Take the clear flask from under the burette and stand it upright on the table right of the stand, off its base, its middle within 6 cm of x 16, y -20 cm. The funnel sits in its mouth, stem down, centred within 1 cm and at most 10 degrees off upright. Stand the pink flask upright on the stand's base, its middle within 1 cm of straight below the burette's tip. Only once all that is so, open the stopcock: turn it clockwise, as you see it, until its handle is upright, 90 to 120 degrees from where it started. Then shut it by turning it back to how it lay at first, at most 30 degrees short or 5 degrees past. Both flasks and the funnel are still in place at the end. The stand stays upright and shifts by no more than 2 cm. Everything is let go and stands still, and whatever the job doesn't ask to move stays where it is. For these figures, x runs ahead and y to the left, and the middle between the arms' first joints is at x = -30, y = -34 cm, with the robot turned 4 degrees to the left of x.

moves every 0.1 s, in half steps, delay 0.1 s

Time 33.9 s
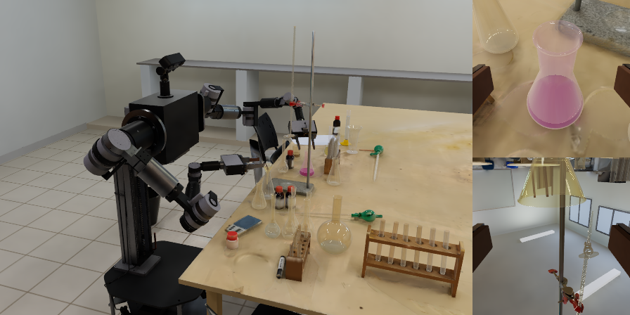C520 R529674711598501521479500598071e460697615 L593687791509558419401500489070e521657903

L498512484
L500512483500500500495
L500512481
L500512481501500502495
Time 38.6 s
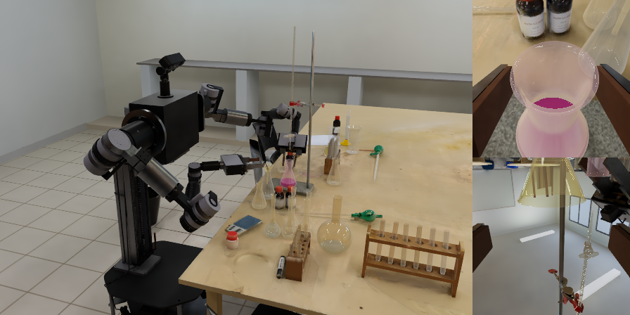C520 R529674711598501521479500598071e460697615 L562687734480558421403500524054e545662869

hold
hold
hold
L503498509
L505496519
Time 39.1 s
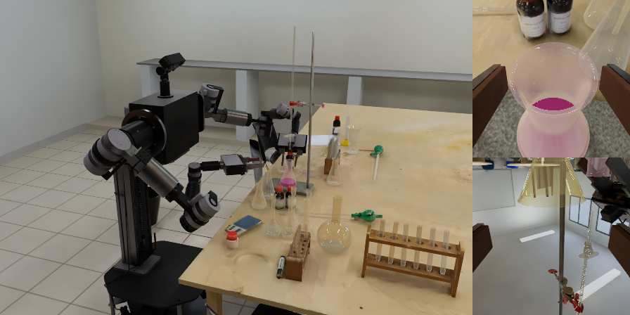C520 R529674711598501521479500598071e460697615 L563687735481558421403500524054e545662870

L506494523500500500508
L506494521500500500508
L504496511
L504496511500500500505
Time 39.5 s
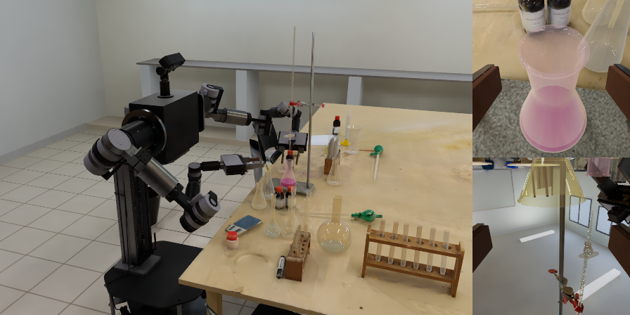C520 R529674711598501521479500598071e460697615 L564686739481558421403500524062e544662873

L504492516500500500506
L503492514
L505490513
L504484516
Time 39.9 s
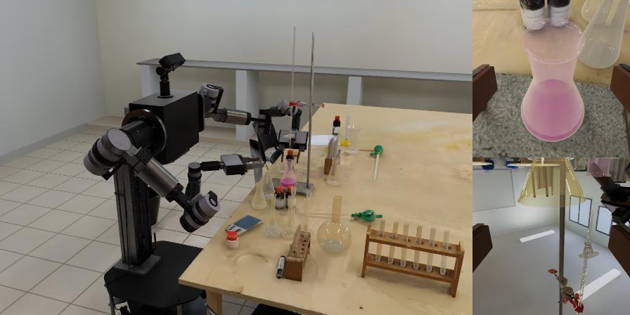C520 R529674711598501521479500598071e460697615 L564684743480558421403500524067e543661875

L504480516
L505480513
L505480513500500500506
L505480513500500500506
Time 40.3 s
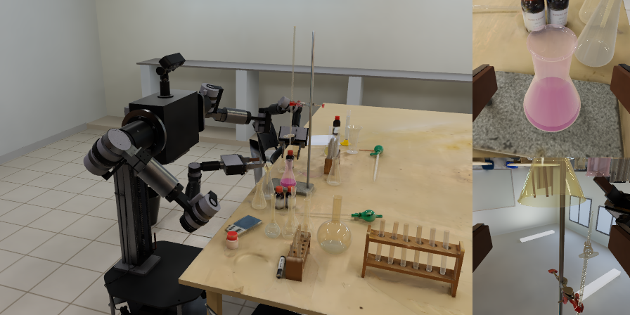C520 R529674711598501521479500598071e460697615 L565681746480558421403500524072e543659876

L502488506
hold
hold
hold
